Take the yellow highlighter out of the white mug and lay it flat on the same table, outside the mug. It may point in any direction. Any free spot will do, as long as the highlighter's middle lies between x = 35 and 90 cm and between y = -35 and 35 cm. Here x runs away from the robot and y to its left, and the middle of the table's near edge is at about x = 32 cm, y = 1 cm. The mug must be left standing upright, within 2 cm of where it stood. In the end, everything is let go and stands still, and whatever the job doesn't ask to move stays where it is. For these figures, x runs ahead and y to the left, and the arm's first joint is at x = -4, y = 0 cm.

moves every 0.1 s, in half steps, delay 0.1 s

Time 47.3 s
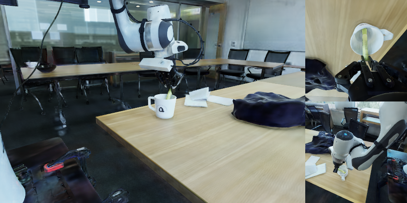C517 R523552462520594527421499561018e465429359

R525378534461500528490
R529366540458500531490
R519408533468500524490
R511456527481500515490
R504500517489500509490
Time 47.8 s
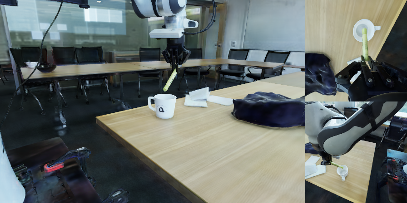C517 R528530467507599509421500561018e467431360

R496518508493500507490
R492514503493502504490
R490502499493502504490
R490492499
R493490500
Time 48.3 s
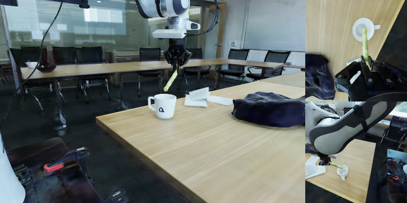C517 R528533468503600506421499561018e469435363

R497494499
hold
R504502495
R504504495
R502502496
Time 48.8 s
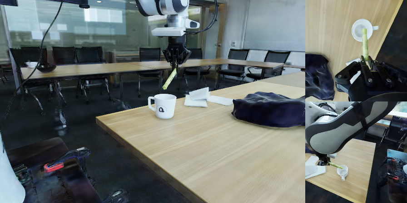C517 R528532468503600505421499561018e468435363

hold
hold
hold
hold
hold
